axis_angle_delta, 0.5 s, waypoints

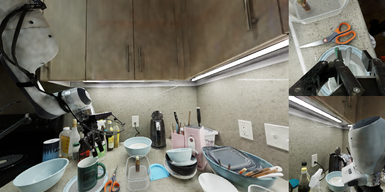R 333 204 164, 14 -37 -92, -94 -35 0, 40. Camera 55 -248 403, 85 52 8, 53 -85 -3

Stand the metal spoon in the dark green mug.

position: -2.5 0.2 4.0; rotation: -0.18 0.14 -0.97 0.6; gripper: 6.9
